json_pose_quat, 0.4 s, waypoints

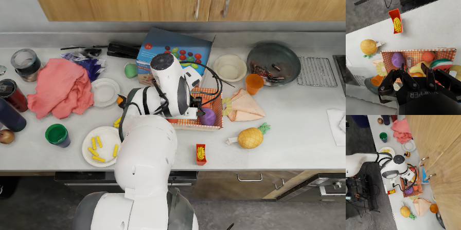R 661 -93 131, 7 -25 -97, 12 96 -24, 62. Camera 157 -56 1073, 46 2 -89, 4 -100 0
{"arm": {"position": [0.661, -0.093, 0.131], "rotation": [0.041, 0.054, 0.990, -0.126], "gripper": 0.062}}

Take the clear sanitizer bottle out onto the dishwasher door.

{"arm": {"position": [0.678, -0.096, 0.117], "rotation": [0.026, 0.022, 0.992, -0.125]}}
